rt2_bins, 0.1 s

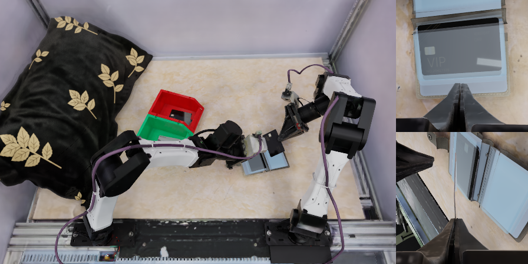R 304 -282 91, -14 80 -58, 20 -55 -81, 0. L 243 -160 57, 19 -76 -62, -98 -15 -12, 0. Camera -161 -34 953, 49 4 -87, 0 -100 -4

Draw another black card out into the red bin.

0 132 134 133 125 122 128 255 127 129 128 129 121 123 255
